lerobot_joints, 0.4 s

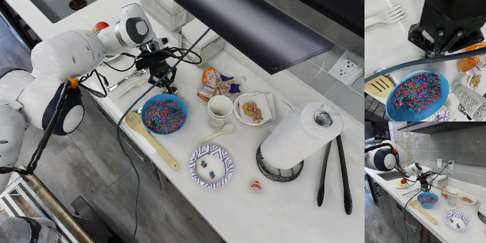R joints 13 59 5 -61 -41 96 -22, 698 43 26, -13 -66 -74, 80 -51 31, 2. Camera 302 -369 876, 34 30 -89, 66 -75 0
{"j1.pos": 13.3, "j2.pos": 59.4, "j3.pos": 4.9, "j4.pos": -60.9, "j5.pos": -41.0, "j6.pos": 95.6, "j7.pos": -21.5, "grip.pos": 2}

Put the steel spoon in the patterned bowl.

{"j1.pos": 13.0, "j2.pos": 58.7, "j3.pos": 4.6, "j4.pos": -63.3, "j5.pos": -41.6, "j6.pos": 98.2, "j7.pos": -20.0, "grip.pos": 3}
